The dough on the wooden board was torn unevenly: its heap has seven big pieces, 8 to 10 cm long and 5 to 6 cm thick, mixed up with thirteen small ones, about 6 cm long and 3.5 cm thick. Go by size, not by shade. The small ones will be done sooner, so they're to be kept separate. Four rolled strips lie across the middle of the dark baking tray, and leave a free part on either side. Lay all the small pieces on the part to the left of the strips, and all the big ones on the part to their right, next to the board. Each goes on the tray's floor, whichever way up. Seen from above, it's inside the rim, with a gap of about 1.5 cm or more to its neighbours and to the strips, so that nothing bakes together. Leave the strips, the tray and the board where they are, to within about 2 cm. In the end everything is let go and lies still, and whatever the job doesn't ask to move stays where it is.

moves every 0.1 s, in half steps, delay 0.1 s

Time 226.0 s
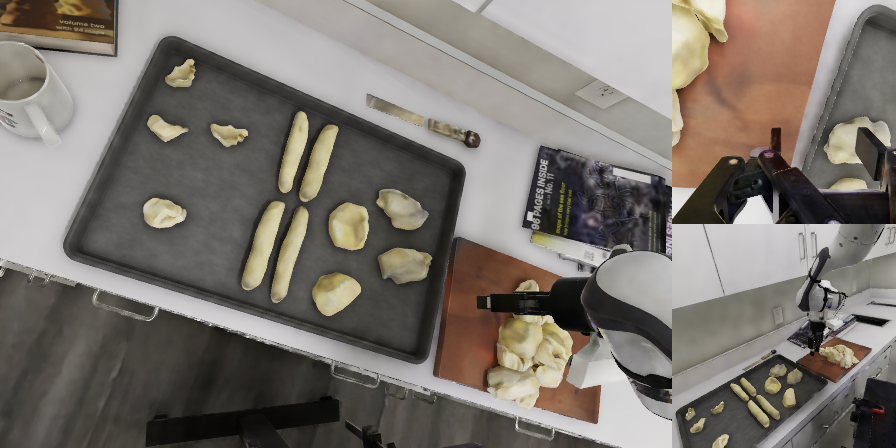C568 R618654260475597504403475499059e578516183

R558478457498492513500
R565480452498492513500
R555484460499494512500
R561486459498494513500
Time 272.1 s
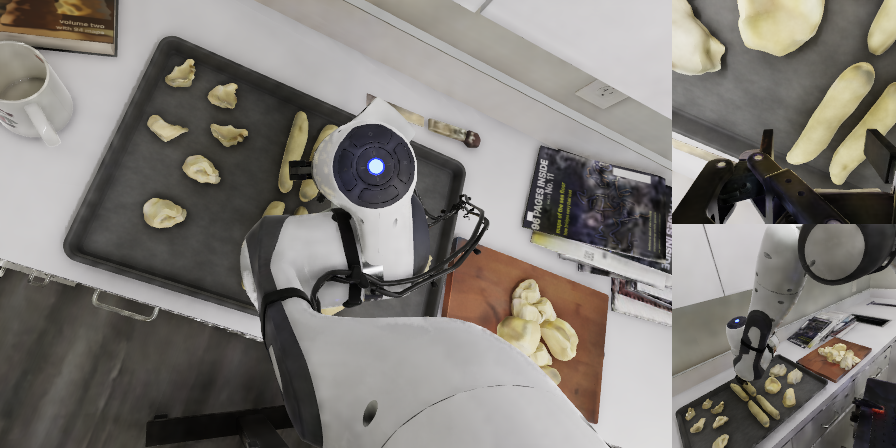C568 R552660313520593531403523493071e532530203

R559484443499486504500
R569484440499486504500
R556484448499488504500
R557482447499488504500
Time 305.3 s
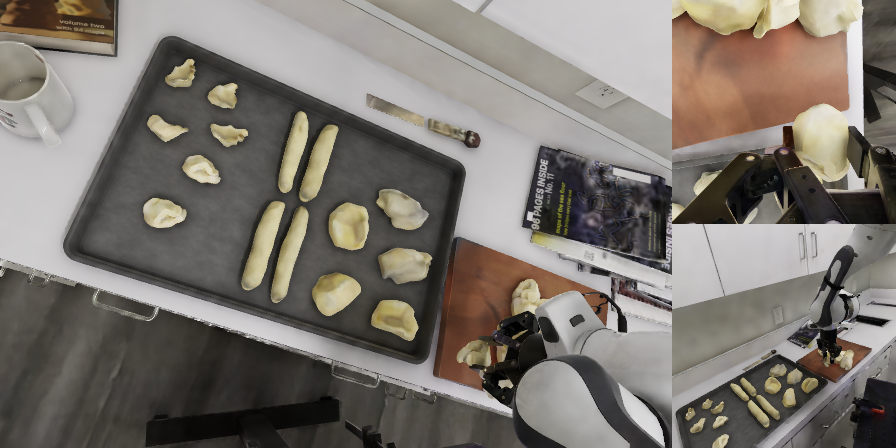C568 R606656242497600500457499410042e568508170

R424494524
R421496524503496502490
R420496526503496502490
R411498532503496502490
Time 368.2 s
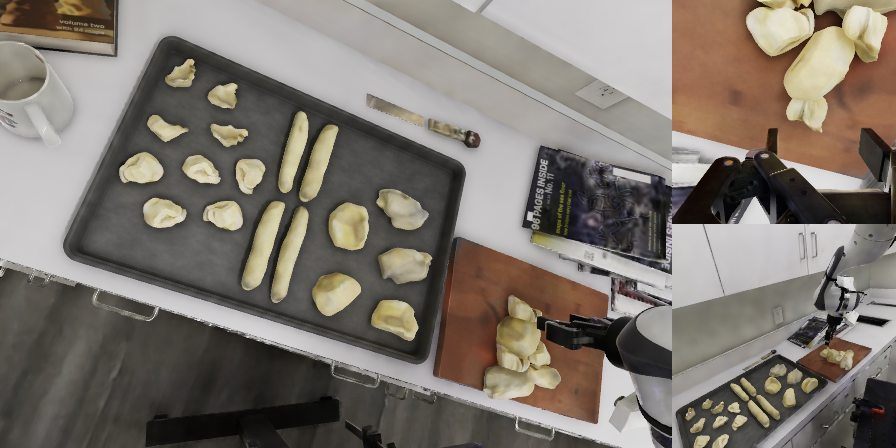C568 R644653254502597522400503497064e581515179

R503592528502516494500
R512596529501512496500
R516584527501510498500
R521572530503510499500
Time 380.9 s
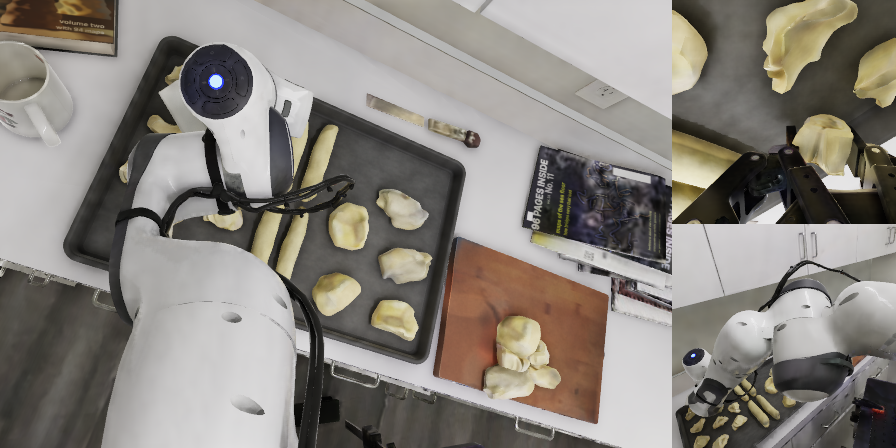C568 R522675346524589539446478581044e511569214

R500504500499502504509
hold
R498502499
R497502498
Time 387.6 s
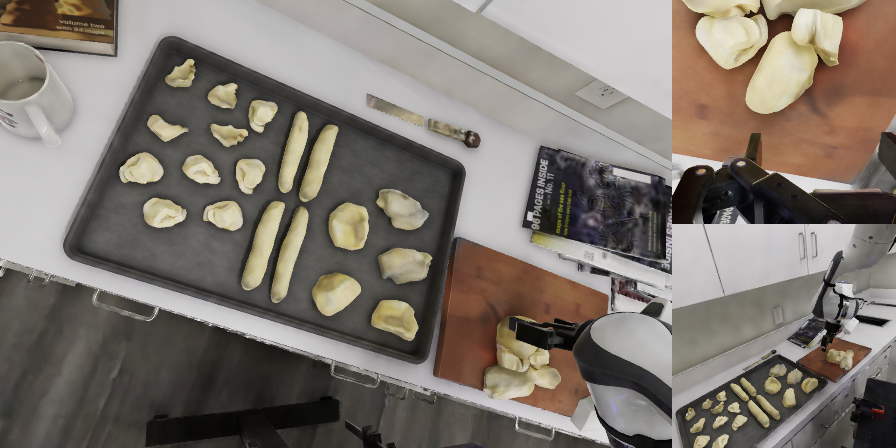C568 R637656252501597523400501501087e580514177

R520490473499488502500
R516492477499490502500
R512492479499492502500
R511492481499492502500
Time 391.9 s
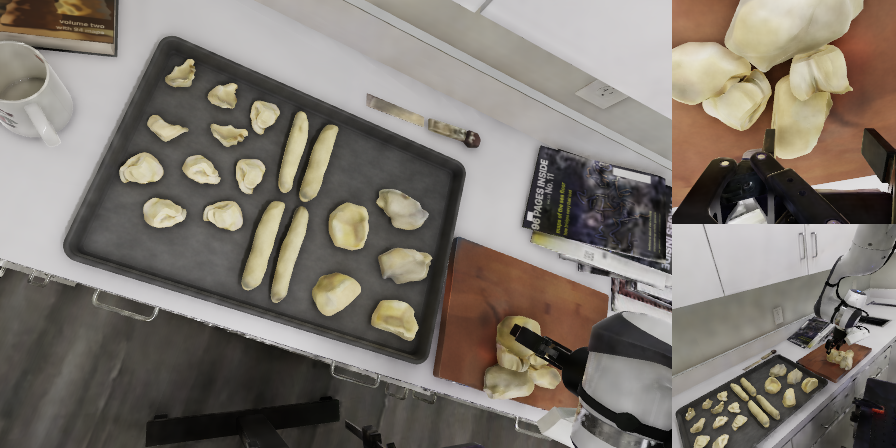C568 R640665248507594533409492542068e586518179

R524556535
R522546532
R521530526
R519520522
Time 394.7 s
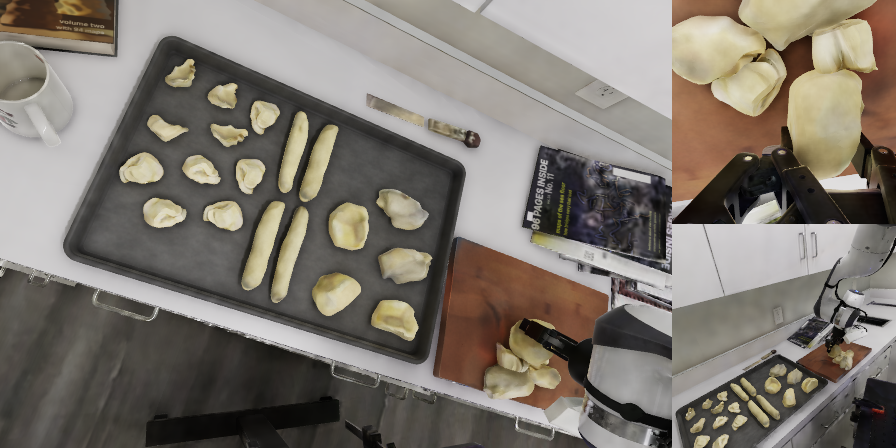C568 R644660249507594534409493540045e585517178

R477436463
R480464472
R484482480
R489488483
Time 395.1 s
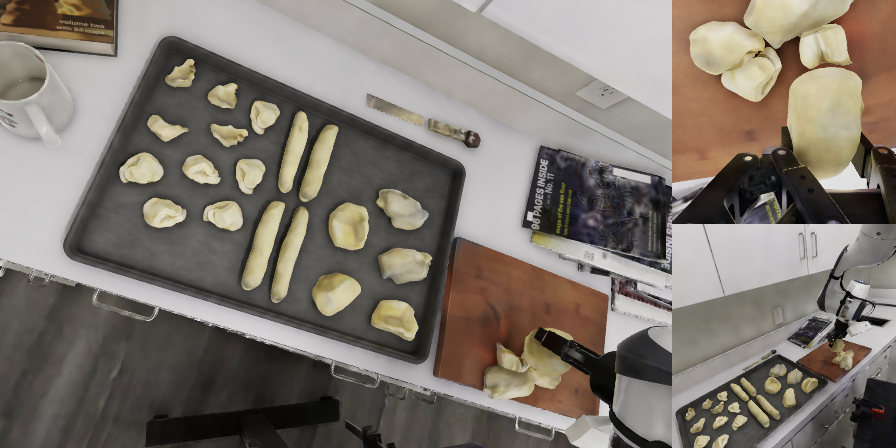C568 R642653246507594534409492541045e579512173

R492488487
R495486489
R497486493
R498490496
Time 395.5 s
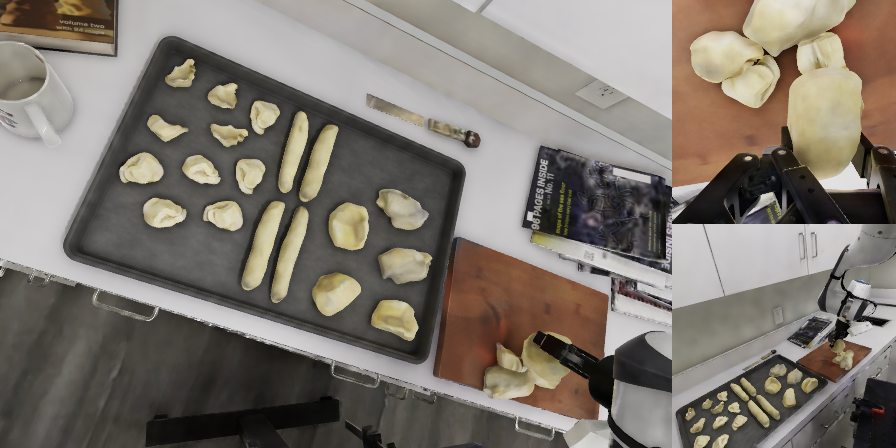C568 R641652245508594534410492542045e578511172

R498494499
hold
hold
R502504501
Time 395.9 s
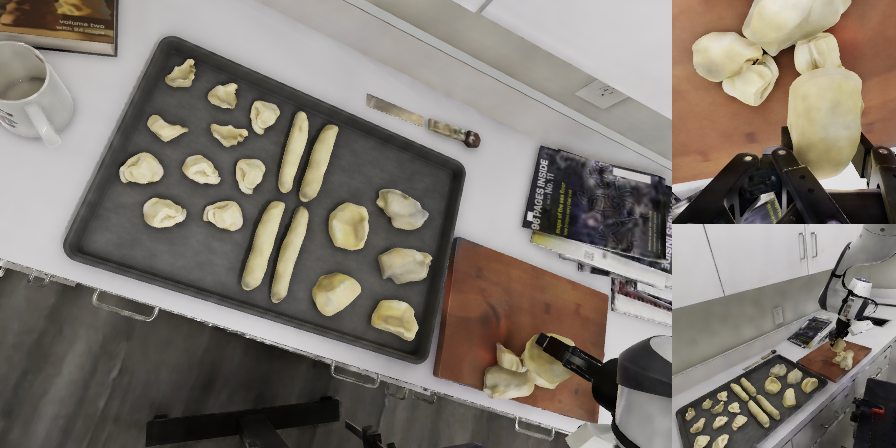C568 R641651244508594534410492542045e577511171

R502504501
R502504501
R502504501
R502504501
R502504501
R502504501
R502504501
R502504501
R503504502
R503502502
R503500502
R504500505
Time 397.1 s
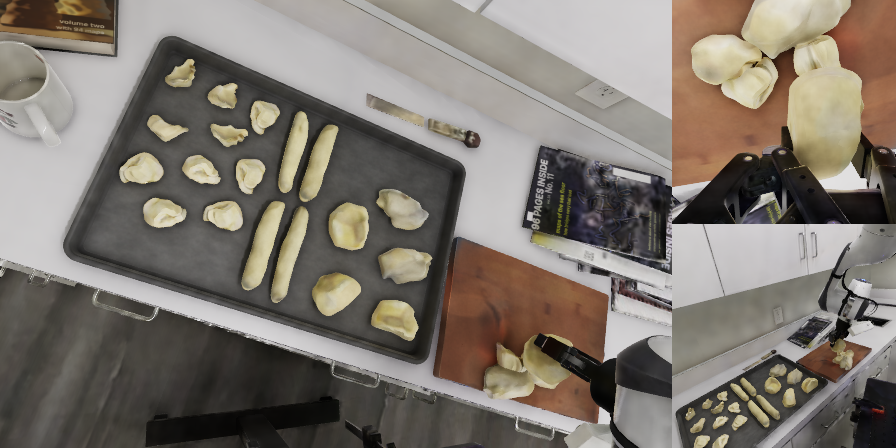C568 R641652244507594534410492542045e577511171

R504498505
R485500526503502499490
R465502549
R459502554
R448504567504504501490
R445504572504506501490
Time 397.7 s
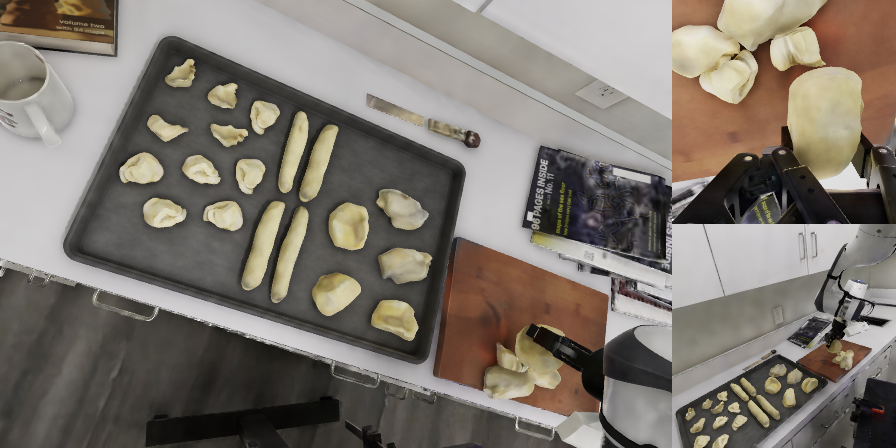C568 R635652250506594534409491541045e576511173

R443506575504506501490
R460504557504506501490
R460504557504506501490
R459504562504508501490
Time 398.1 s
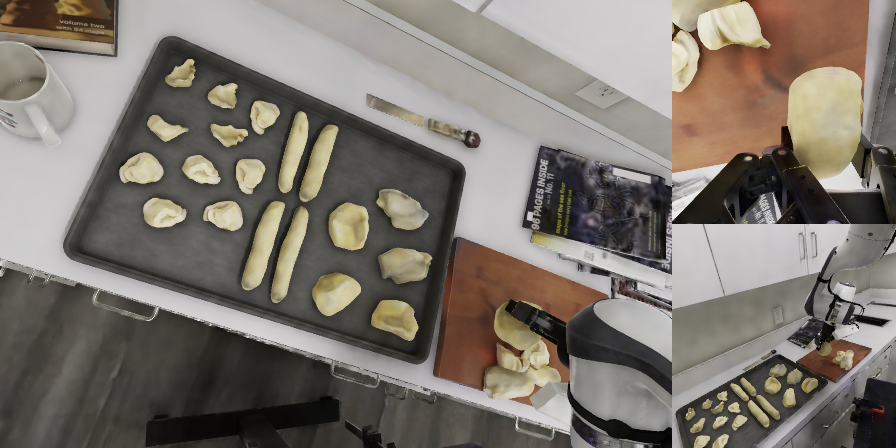C568 R627653259505593536410489541045e575512177

R451504570504508501490
R461504558504506501490
R457506561503506499490
R456506562503506499490
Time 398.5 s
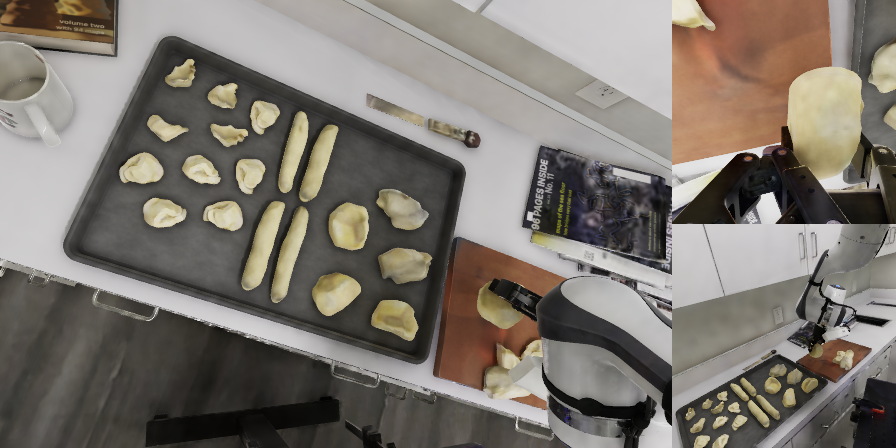C568 R619653268504593537410487542045e573514180

R451506570506506499490
R463506555504504498490
R462506557504504498490
R459506562504506501490
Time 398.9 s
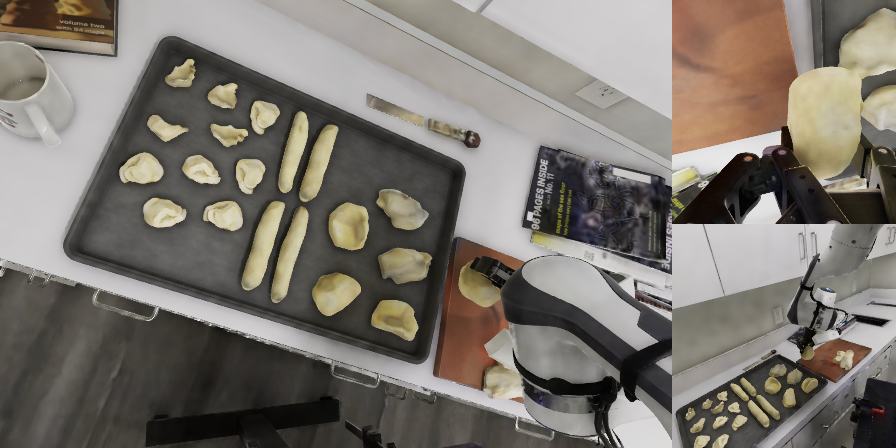C568 R611654277503592538411486543045e572515184

R452506572504506501490
R465504556503506499490
R463506559504504498490
R461506563504506498490
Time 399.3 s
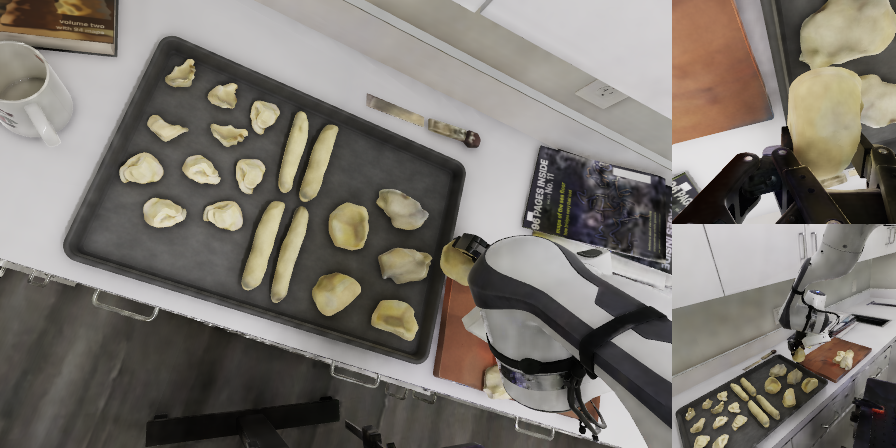C568 R604654285502592539411484544045e570517189

R452506572504506501490
R464506558503504499490
R462506561504504501490
R462508564504506501490
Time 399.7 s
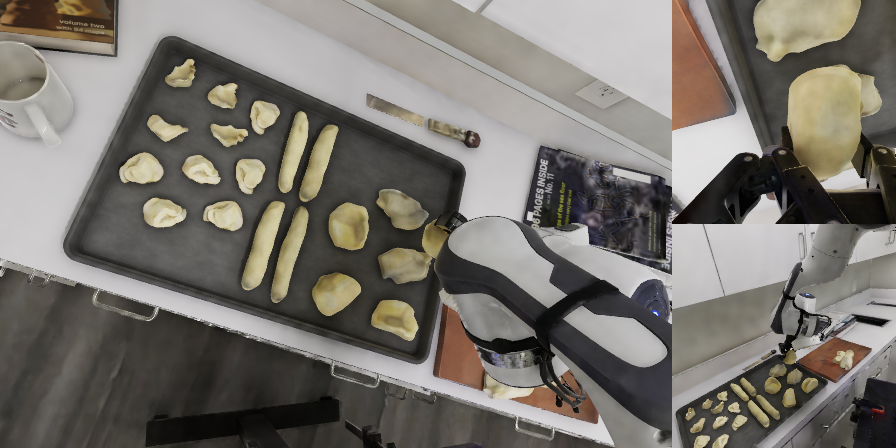C568 R596654294502592540412482544045e566519193

R454506573504506501490
R466506559504504498490
R459508562503504499490
R457508565504504501490
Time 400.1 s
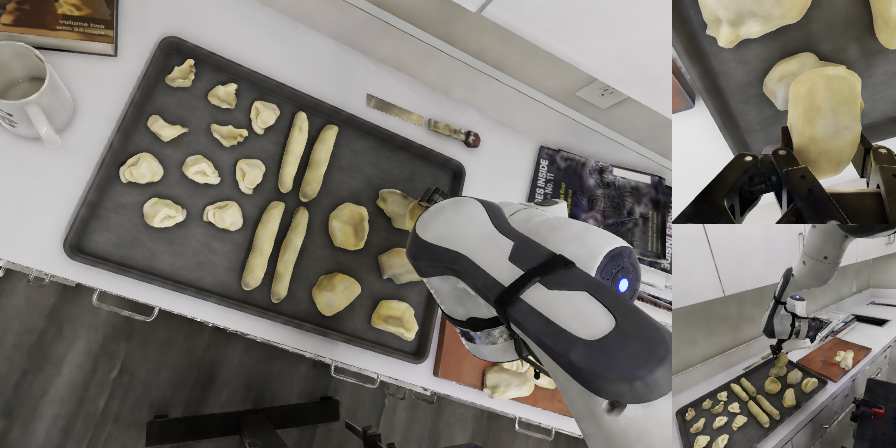C568 R589655302502591541412481545044e563522198

R451508573504506501490
R463508559504504501490
R462516561
R460522567503504502490
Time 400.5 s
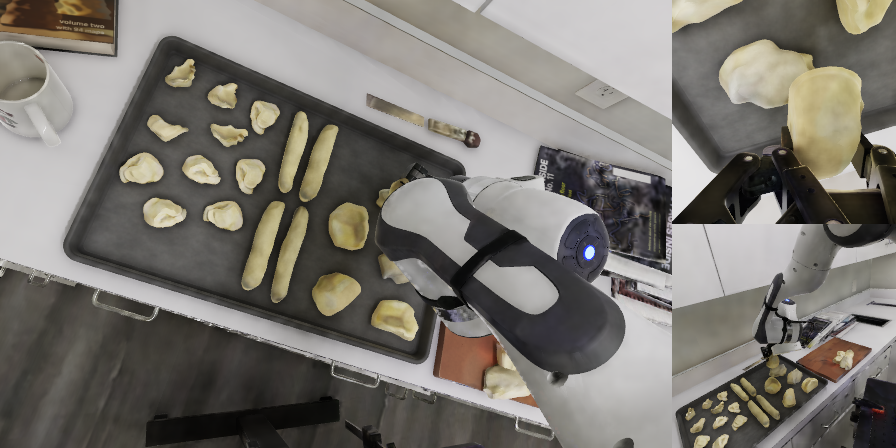C568 R581655311501590543413480545044e559526202

R457526575503506502490
R458540580
R463552581
R473554569
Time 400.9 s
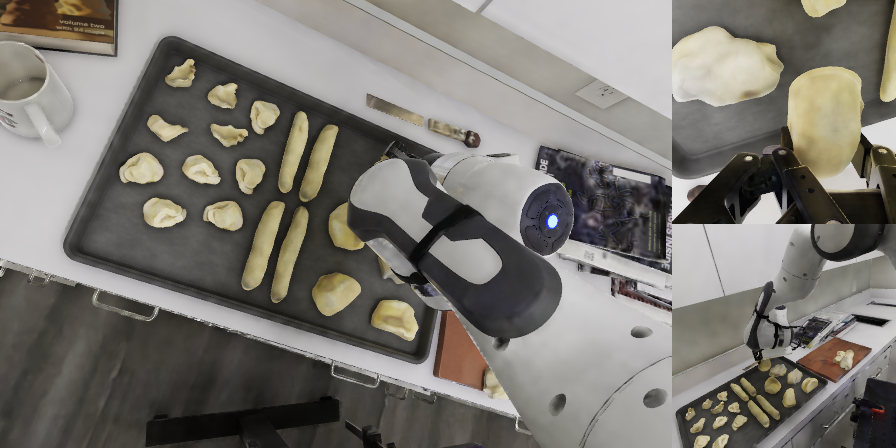C568 R575659320501590545414479546044e555531208

R486558558
R494556549
R498550542
R499538533
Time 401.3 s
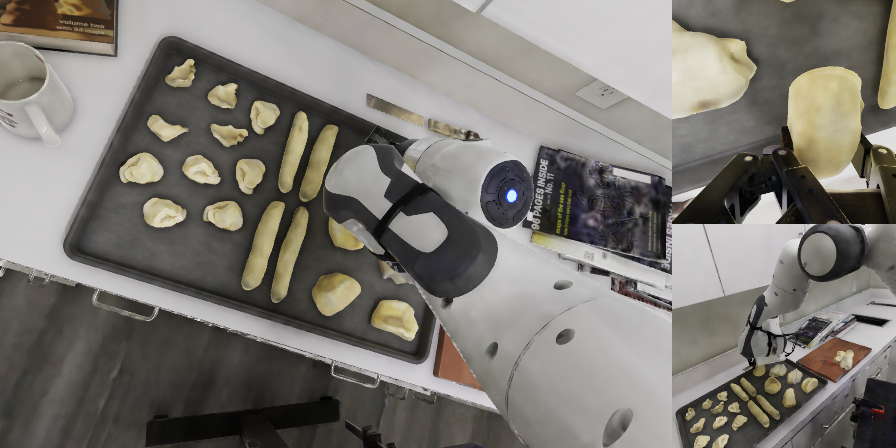C568 R573667327502590544414479546044e553539214

R500532529
R499526523
R501524520
R501522517
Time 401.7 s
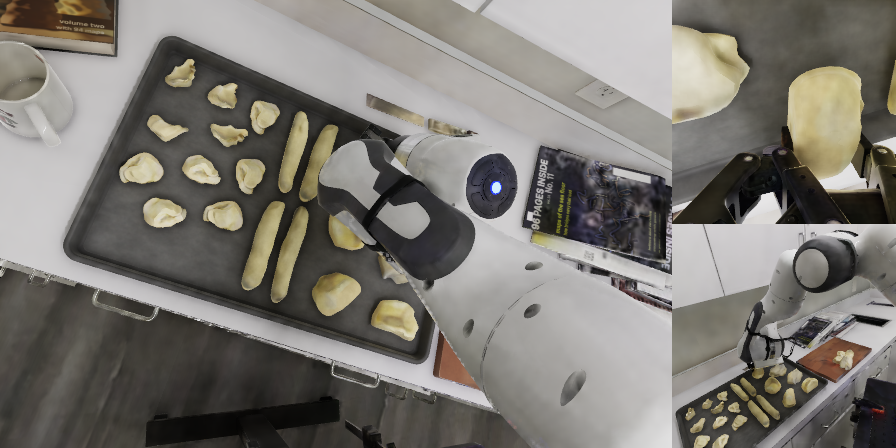C568 R572671330502590544414479546044e553543217

R502520516
R500520514
R502522516
R501518513
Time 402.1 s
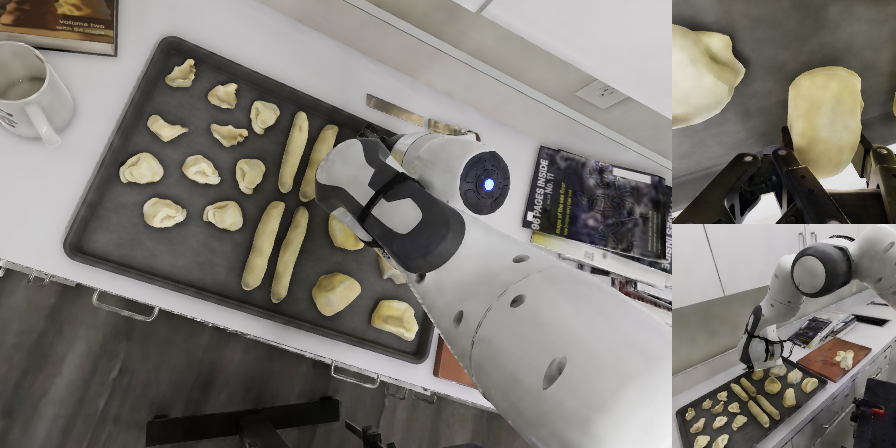C568 R572673331502590544414479546044e553546218

R501514510
R502510508
R501506506
R501504506
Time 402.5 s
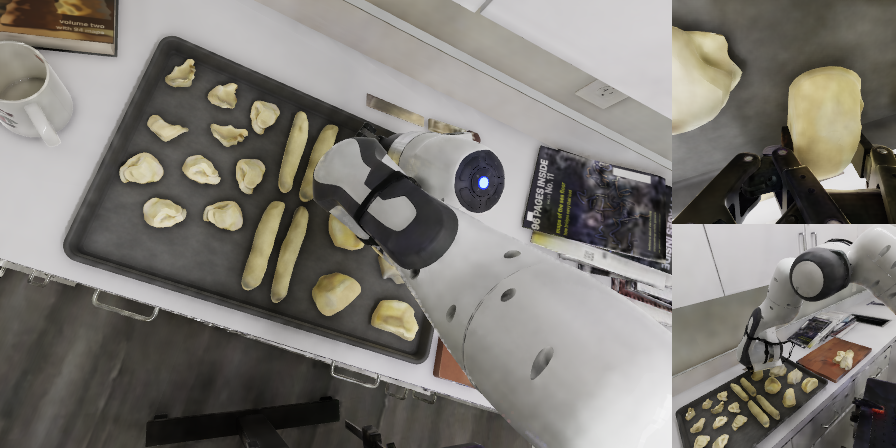C568 R572675332502590544414479546044e553547219

R501502503501502503515
R499502502501500503515
R497500501501500503515
R497500498501500503509
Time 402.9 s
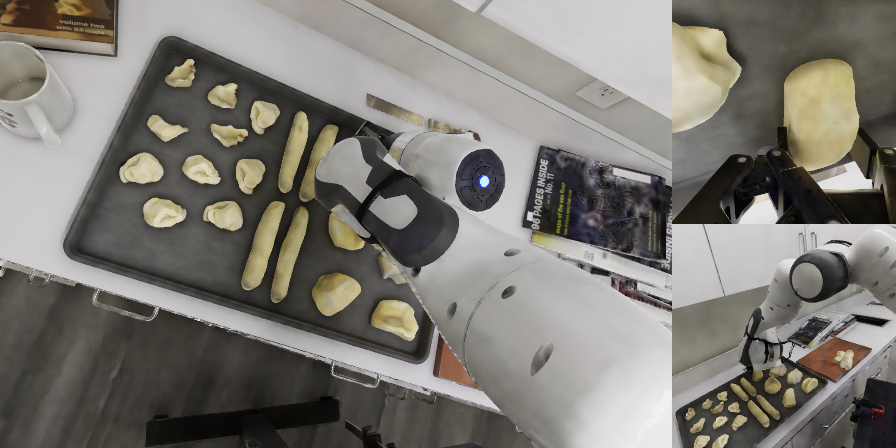C568 R573675333502589545415478547060e554548220

R498502496
R496502495
R498502496
R498500496
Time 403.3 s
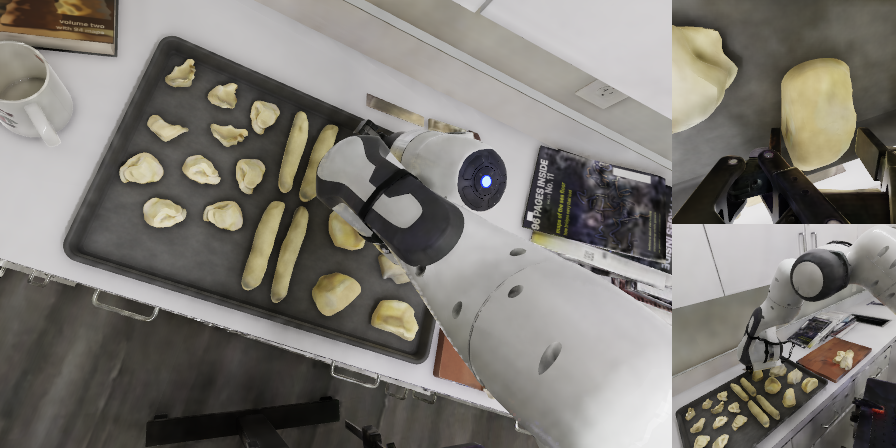C568 R573675333501589545415477547060e554548220

R501500496
R501500496
R501500496
R501500496
R501500496
R501500496
R502500497
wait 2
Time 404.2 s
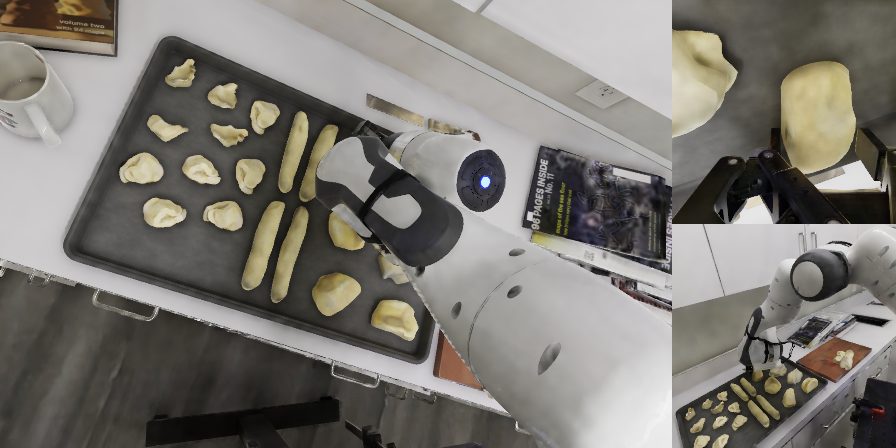C568 R572675333501589545415477547060e554548219

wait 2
R501484491
R500470486
R497442472
R494416458
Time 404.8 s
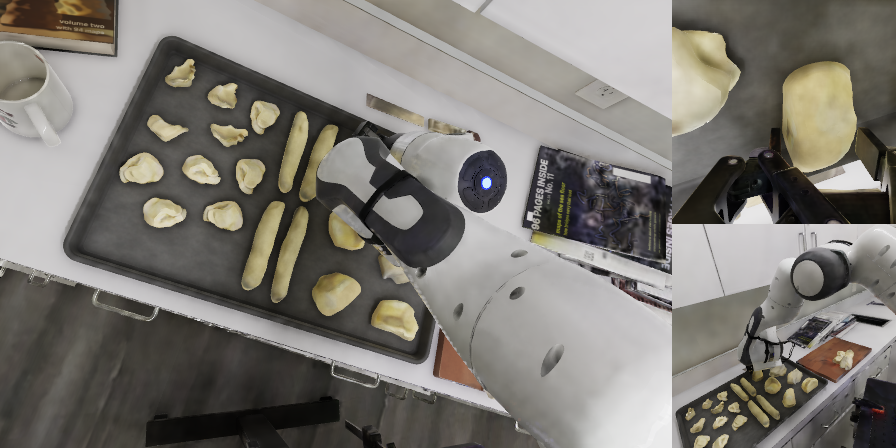C568 R573674332501589545415478547060e553545218

R459400456498504496500
R425394457494508491500
R396424472492512490508
R382454486491514492508
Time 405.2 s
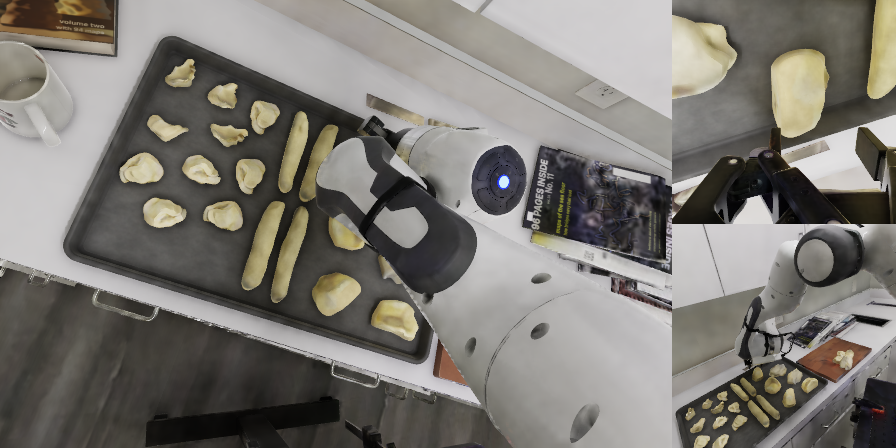C568 R566660329505589544414481548062e546538212

R390484499491516492507
R430498504491514492500
R441506516493516488500
R442508529493516488500
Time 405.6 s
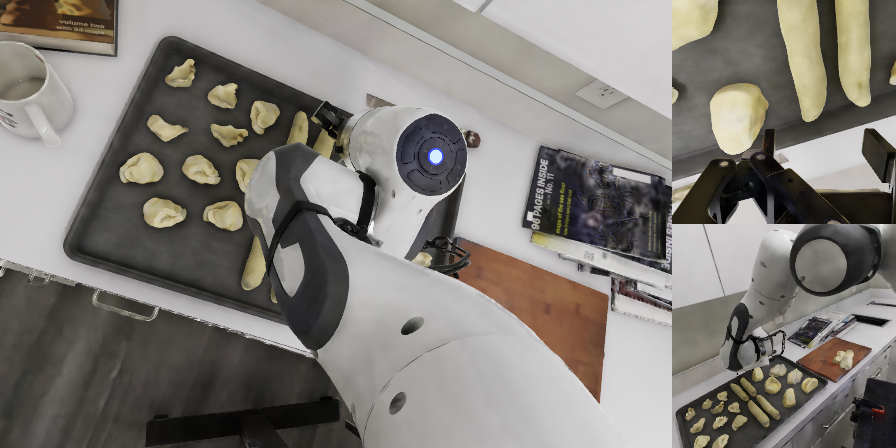C568 R550658327509591541416486552069e530537208

R427508541496516488500
R433506542498514489500
R427506545499514487500
R424508546497514486500
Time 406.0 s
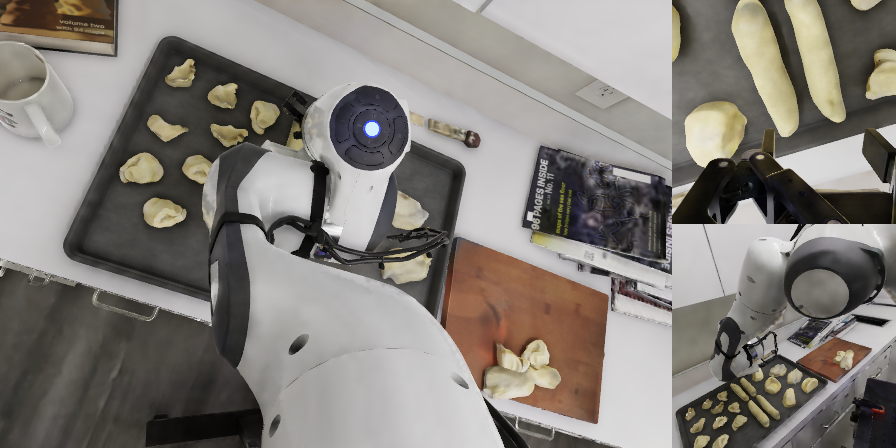C568 R540659329515592537418490557069e520542207

R423506547497514486500
R430504544499514487500
R438502543500512486500
R447500539501512488500
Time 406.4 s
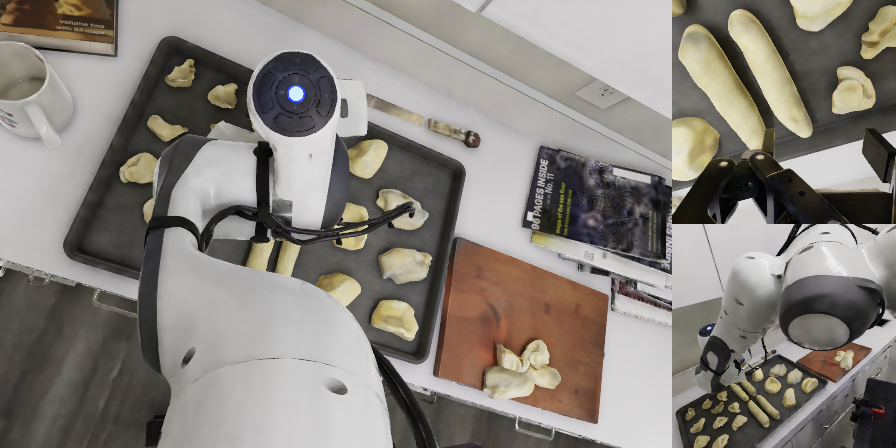C568 R529660332520592535420495560069e512548206

R457498536501510488500
R462498532502510489500
R467496528501508491500
R471496526501508491500
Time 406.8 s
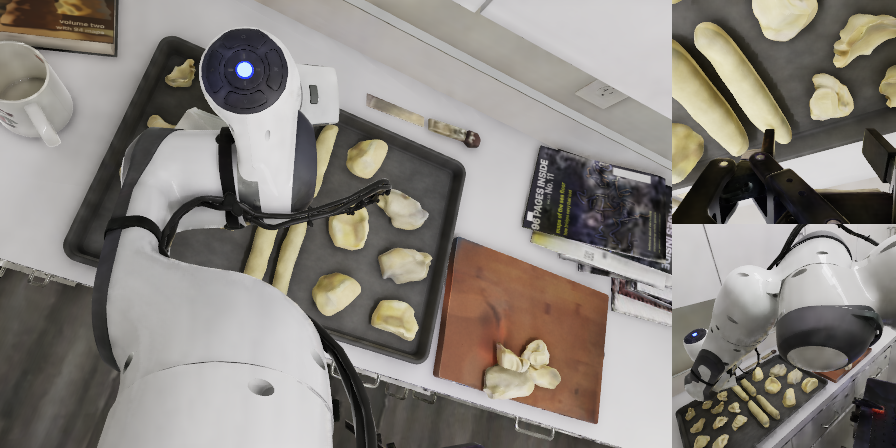C568 R524661335523591533422497562069e509552206

R472496524501508491500
R473494523501508491500
R471496522501506491500
R472494520503506492500
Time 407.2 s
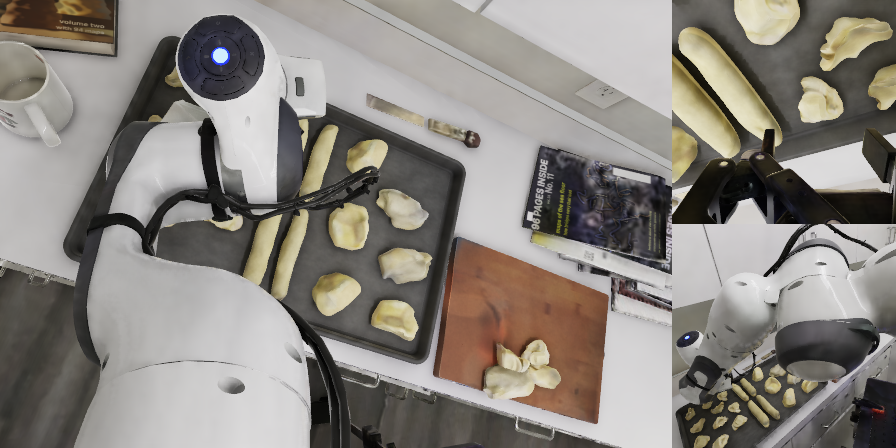C568 R521661336525591532423499563069e508555207

R479494517503506492500
R486494514502506494500
R488494514502506494500
R489492512502504494500
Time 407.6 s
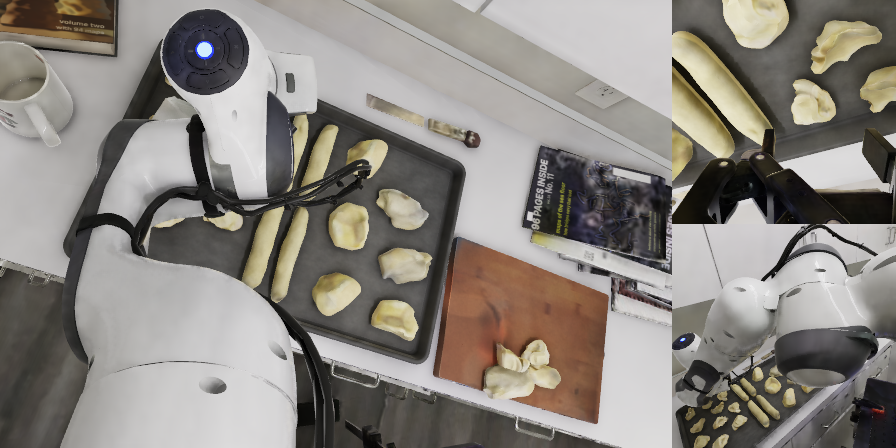C568 R520662337526591532423499564069e507557207

R489492512502504494500
R489494509502504497500
R491498506
R497500505
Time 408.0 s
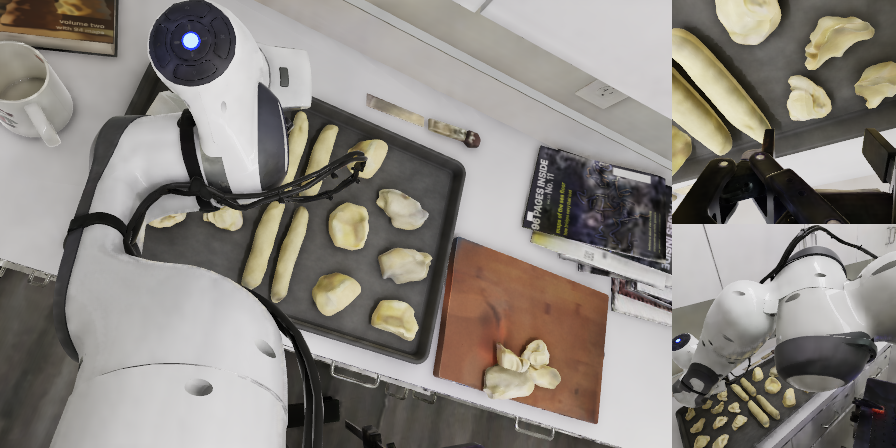C568 R518661338528590533424500565069e506558207

hold
hold
hold
hold
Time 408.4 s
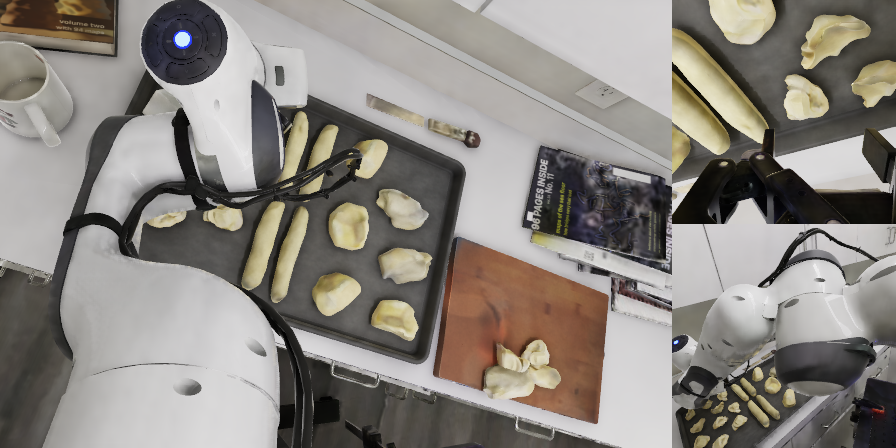C568 R518661338529590533424501565069e506559208

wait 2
R508526506
R516554516
R521572523
R521582530
R511562531
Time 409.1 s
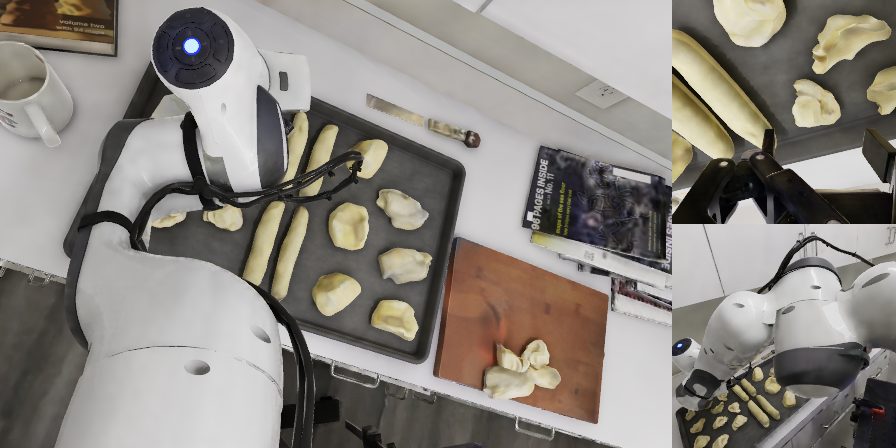C568 R522668339530590530425503566069e507563210

R505552532
R499544531505498503500
R494532527506498506500
R493526524506498506500
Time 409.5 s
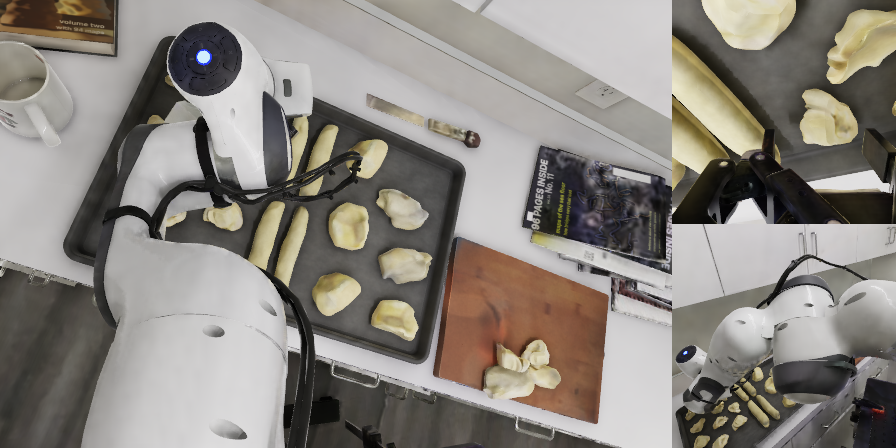C568 R524674341531590530425504566069e509569213

R494524523506498506500
R494518520506498506500
R492514516506498506500
R491510513506498506500
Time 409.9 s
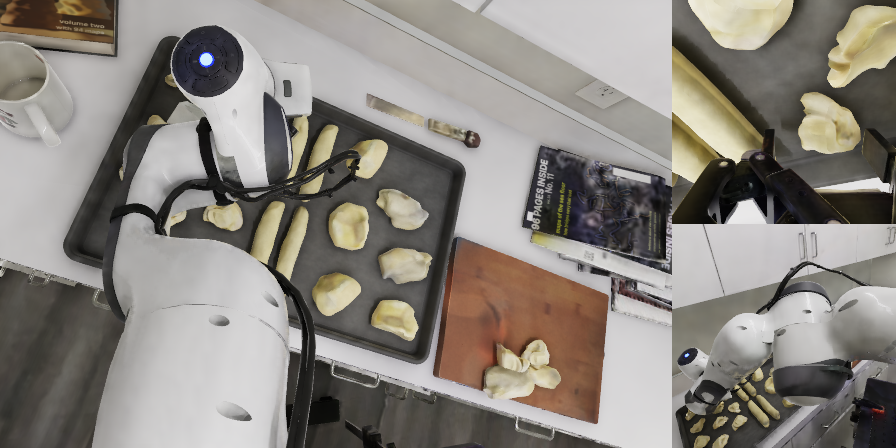C568 R525677342531590530425504566069e510571214

R489508512506498506500
R489506512504498505500
R491506511504498505500
R493506510504500505460
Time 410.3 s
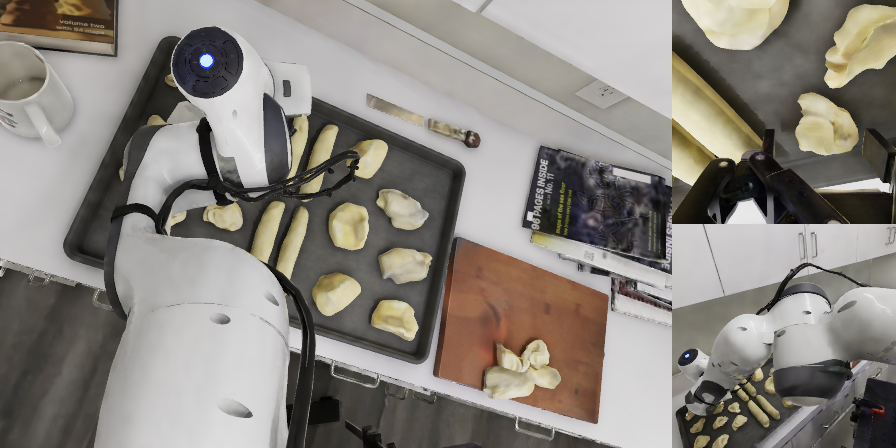C568 R524677343530590532424502565067e510572214

R496506507502500504460
R498504503501500503460
R497502501501500503460
R498500499500500500460
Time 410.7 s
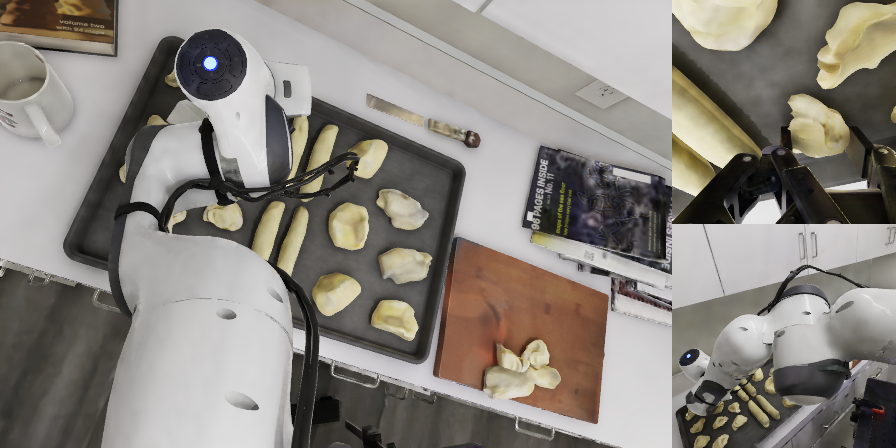C568 R524677344529590532425500566042e511572215

R499500497500500500460
R499500497500498500460
R499500497500498500460
hold
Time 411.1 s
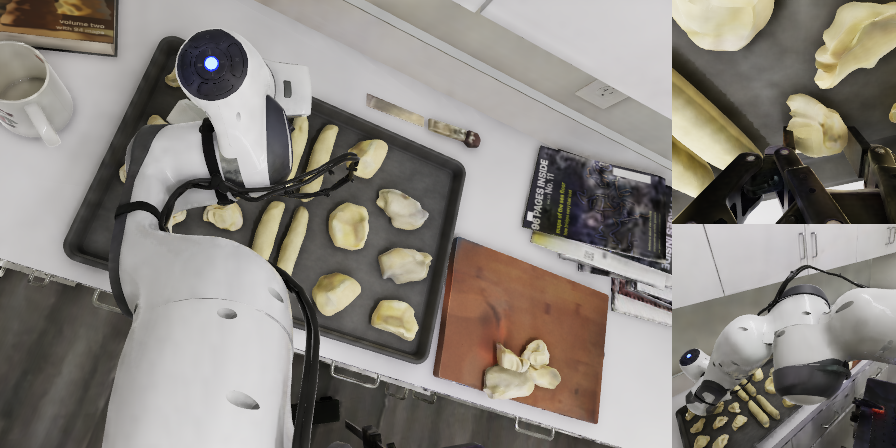C568 R524678344528590533425500566042e511572215

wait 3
R502494497
R502488497
R504480501
R509474504
R512474508
R517474511
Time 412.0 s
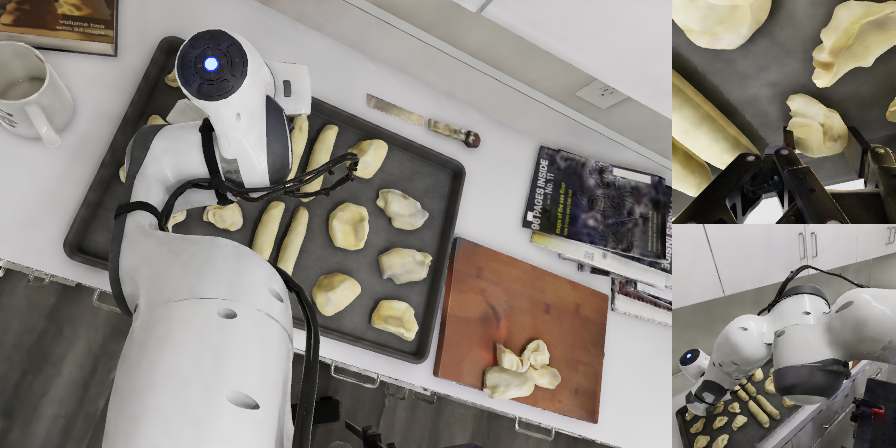C568 R524677345528590533424500565042e511572215

R513478509
R510480507
R504484505
R501484503
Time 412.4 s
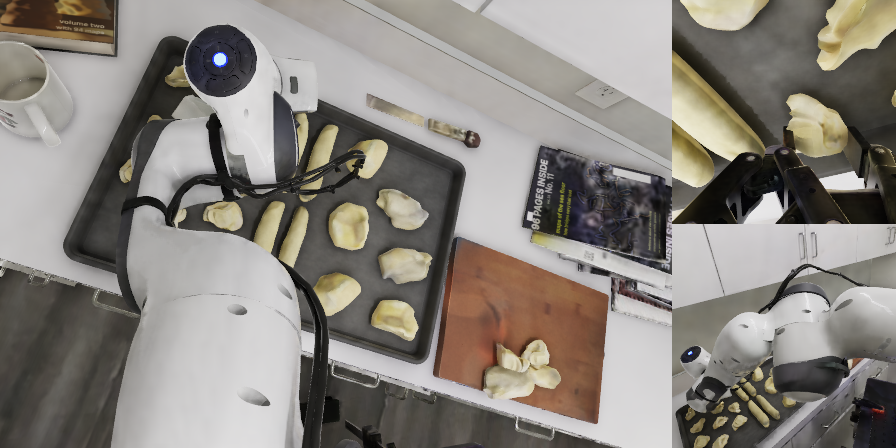C568 R525676346528590534424499565042e512572215

R499484502
R502486501
R503488499
R504490498
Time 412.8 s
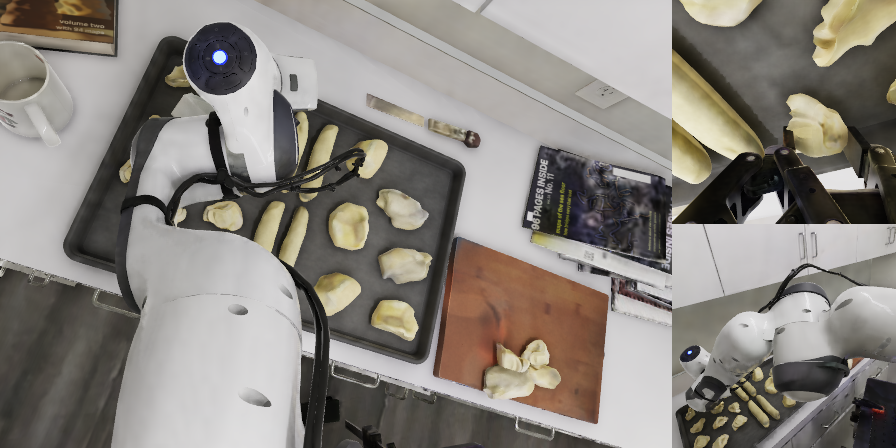C568 R525675346528590534424499565042e512571215

R504494498
R502498497
hold
hold
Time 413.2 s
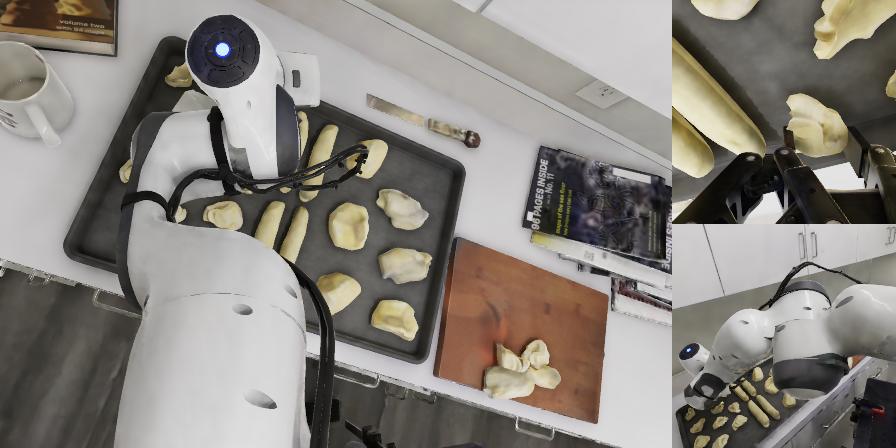C568 R525674346528590533424500565042e512571215

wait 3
R500506500
R500512500
R500516500
R500522500
R499526502
R499524502
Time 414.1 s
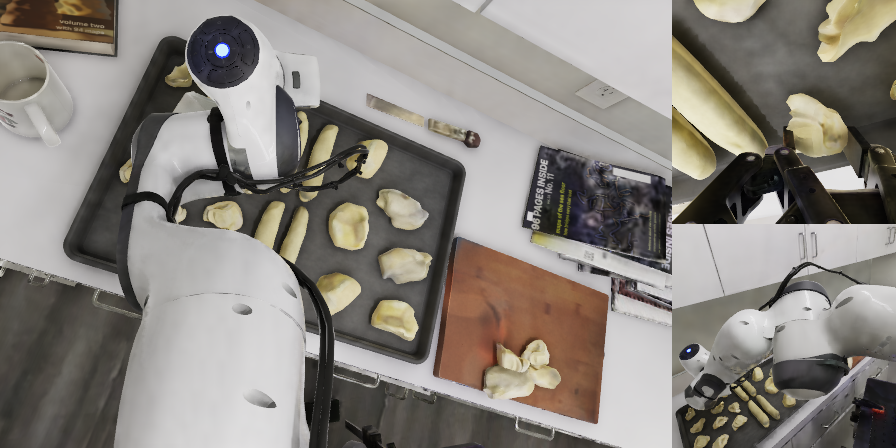C568 R526675346528590532424501565042e512571216

R497518505
R496514507502500501515
R494510508502500501515
R494510508502500501515
